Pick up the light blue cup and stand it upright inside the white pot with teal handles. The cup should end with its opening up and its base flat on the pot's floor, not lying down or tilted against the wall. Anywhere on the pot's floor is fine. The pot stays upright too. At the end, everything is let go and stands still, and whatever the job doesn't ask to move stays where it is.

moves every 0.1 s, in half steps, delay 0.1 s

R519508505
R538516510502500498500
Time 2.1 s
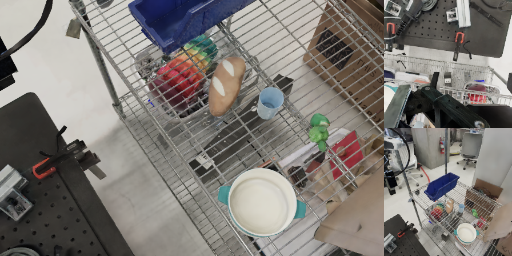C568 R434616316492599487432505573089e371522229

R576532519504500497500
R610544524
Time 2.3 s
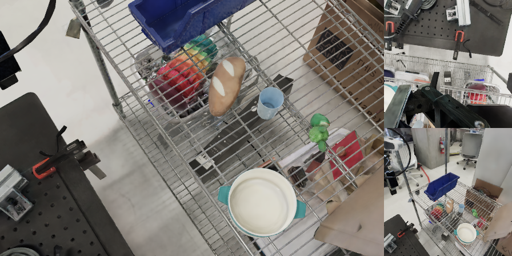C568 R436617317493599488433504574089e372522230

R639556529504498499500
R659564537504498499500
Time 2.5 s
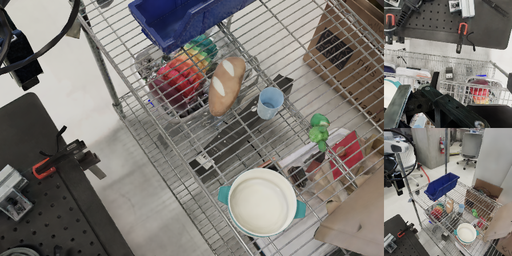C568 R445622318495599490433504574089e377521234

R668566544
R673568547502498502500
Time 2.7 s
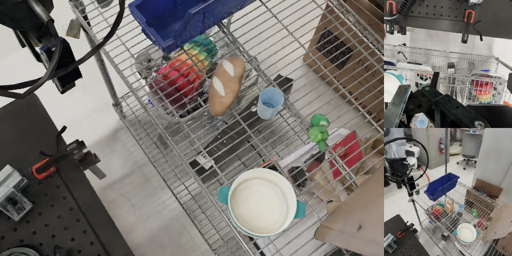C568 R453625320495599491433504575089e382520238

R673566551502496502500
R674566553502496500500
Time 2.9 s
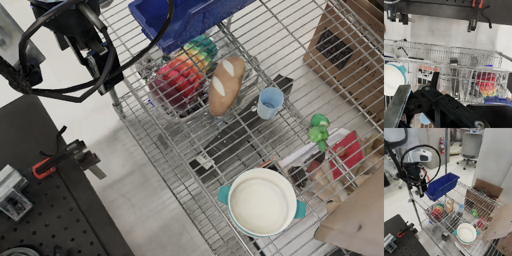C568 R467632323495600492434503575089e394520246

R676566553502496500500
R676566553504496499500
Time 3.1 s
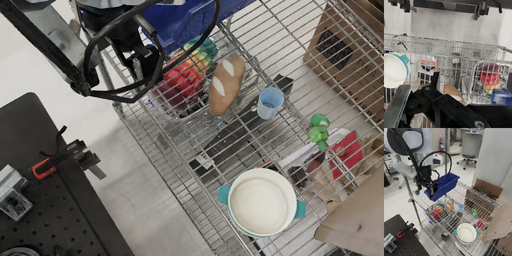C568 R478636326496600493434503575089e403522252

R676570553
R675572551504496497500
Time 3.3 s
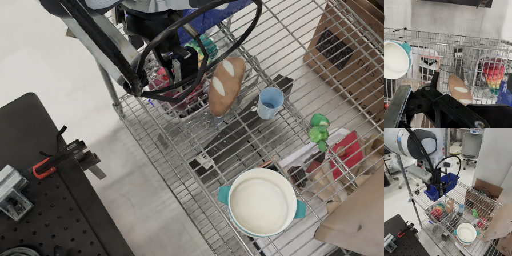C568 R487640328496600494434502575089e410525256

R673580549
R671586549504496497500
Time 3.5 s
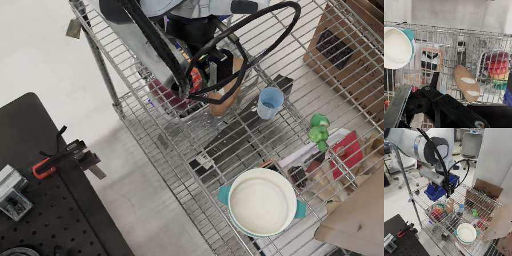C568 R501647332497600495434501575089e421531261

R665598548
R660606547504496497500
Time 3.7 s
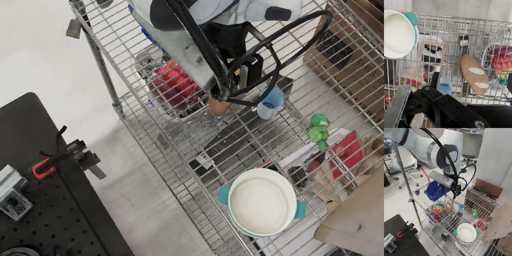C568 R511653334497600496434501575089e430537266

R643614542503496495500
R629618539503496495500
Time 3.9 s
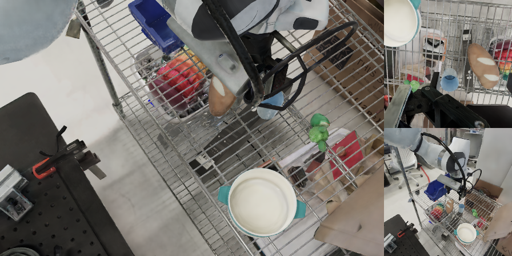C568 R521662337497600497434500575089e437545270

R601604529503496495500
R579586525505496495500
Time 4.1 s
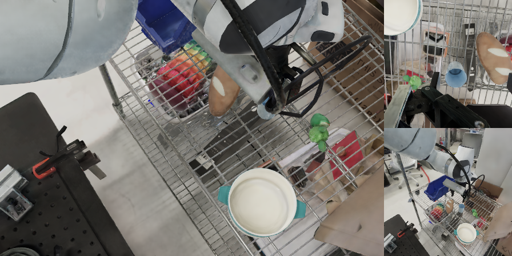C568 R527671338497600498434500575089e443552273

R556550517503496495500
R541520511501496496500
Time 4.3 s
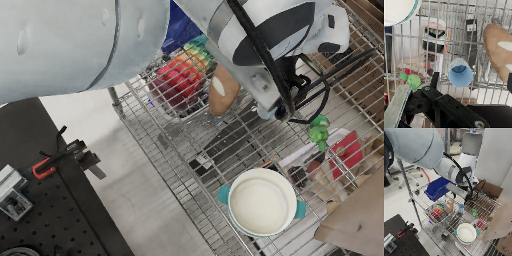C568 R530676339498600499434499575089e446556274

R530498507501496496500
R523488506501496496500
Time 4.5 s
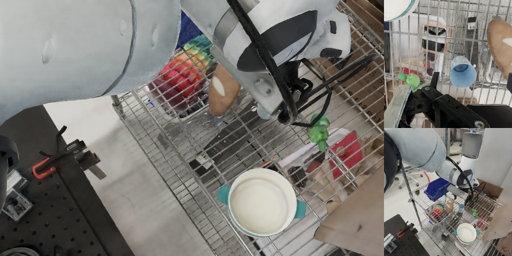C568 R531678340498600500434499575089e447558275

R521490502
R516492501
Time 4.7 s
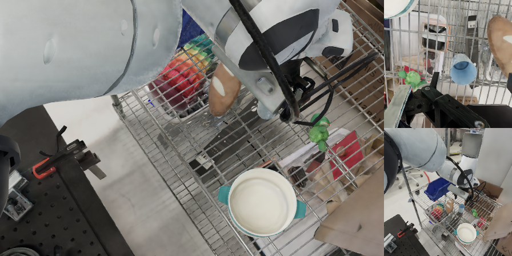C568 R532678341499600500434499575089e447559275

R514496500
R510500498
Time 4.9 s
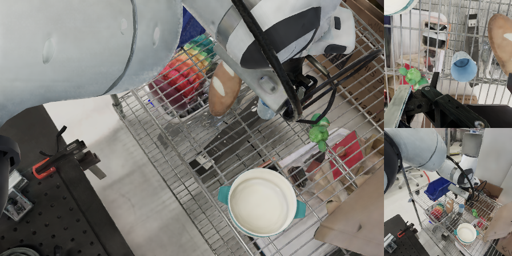C568 R533677341499600500433499575089e447559275

R506502497
R504504497
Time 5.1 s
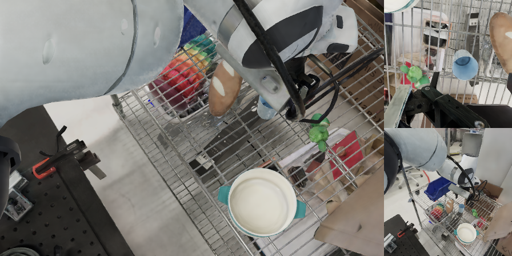C568 R534677341500600500433500574089e448559275

hold
hold
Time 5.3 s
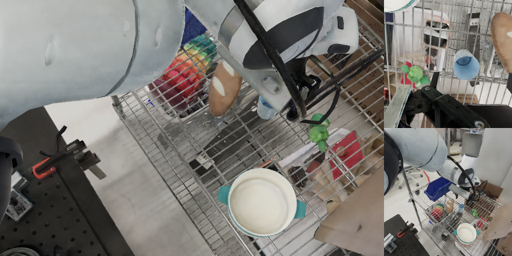C568 R534677341500600500433500574089e448559275

hold
hold
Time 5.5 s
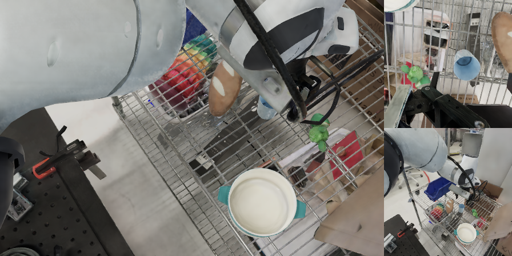C568 R534677341500600500433500574089e448559275

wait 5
R500514502498500500495
R503530504498500500495
R505556507498500500491
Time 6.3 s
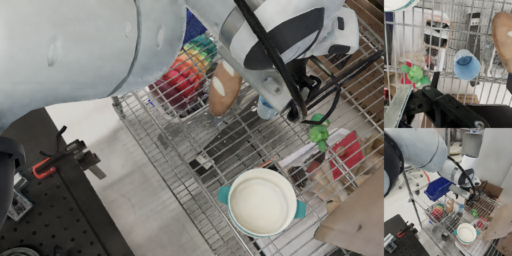C568 R534678340500600500433500574083e448560275

R510570508498500500495
R512568512
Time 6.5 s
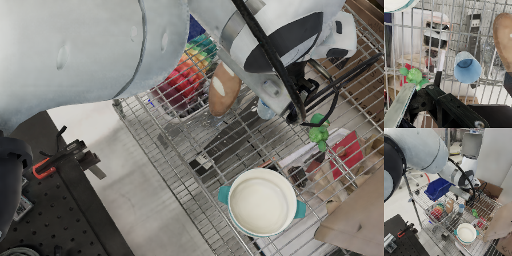C568 R534682340498600499433500574078e449562276

R512562512
R513552514
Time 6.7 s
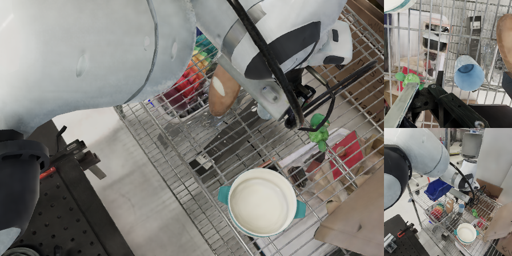C568 R534687340498600499433499574078e451566276

R512542512
R512534510
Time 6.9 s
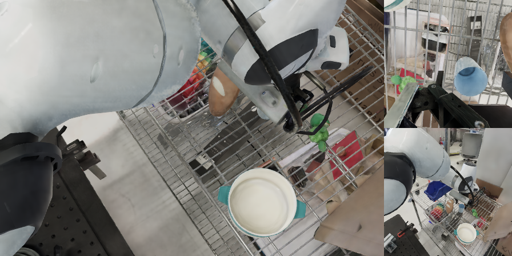C568 R534691341498600499433499574078e452568277

R510528510
R510524508
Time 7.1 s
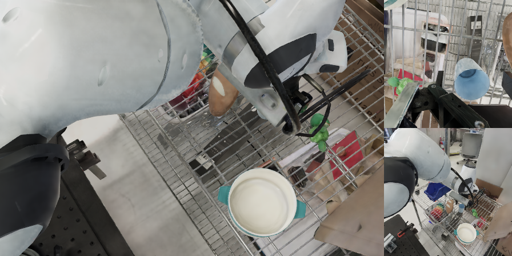C568 R534693341498600499433499574078e452569277

R510522508
R510522508
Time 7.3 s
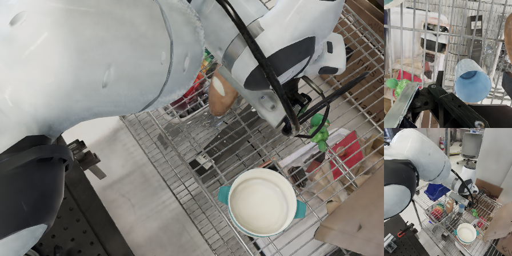C568 R535694341498600499433499574078e452570278

R510522508
R507520507
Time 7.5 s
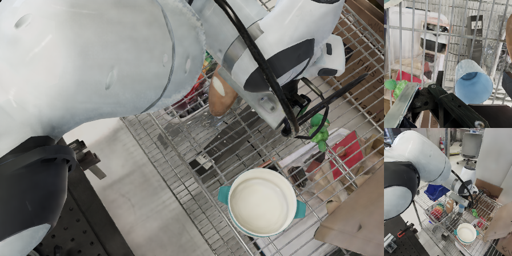C568 R535696341498600499433499574078e453571278

R507514507
R507510507
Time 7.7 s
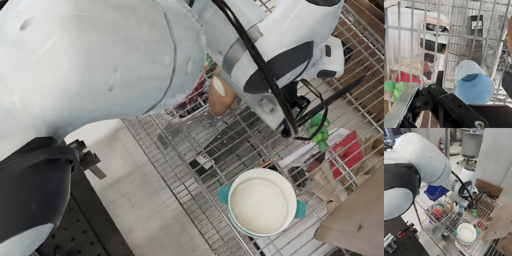C568 R535697341498600499433499574078e453572278

R507504507
R507504507
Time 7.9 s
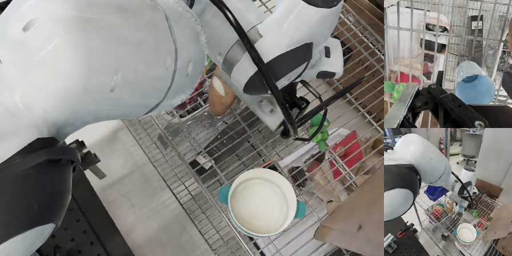C568 R535697341498600499433499574078e453572278

R507502507
R507504507
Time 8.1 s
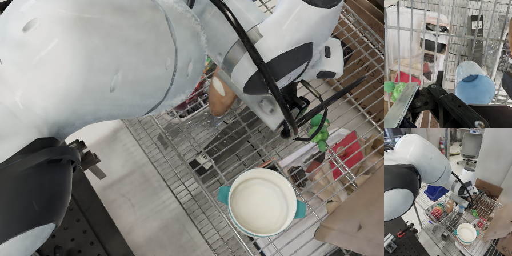C568 R535697341498600499432499574078e453572278

R505504507
R503504506
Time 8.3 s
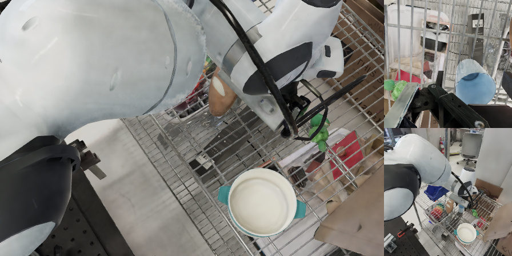C568 R535697341499600499432500574078e453572279

hold
hold
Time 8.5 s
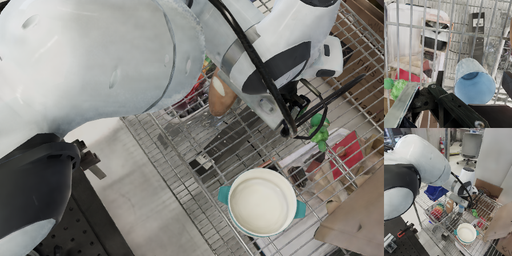C568 R535698342500600499432500573078e453573279

hold
hold
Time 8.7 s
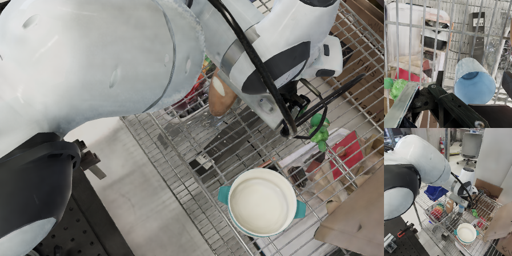C568 R536698342500600499432501573078e453573279

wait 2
R498500500500502500460
R498500498500500500460
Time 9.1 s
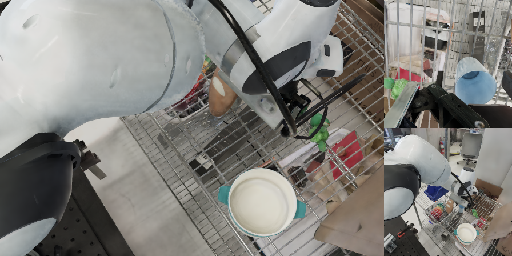C568 R536698342500600499433501574075e453573279

R498500500500500500460
R498500500500500500460
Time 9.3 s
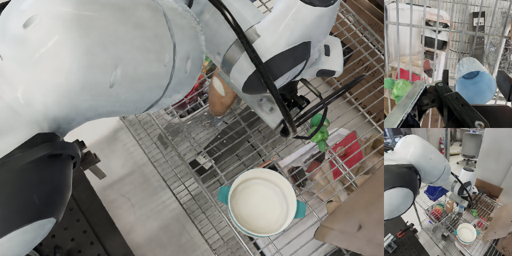C568 R536698342500600499433501574057e453573279

R498500498500500500460
R498500498500500500460
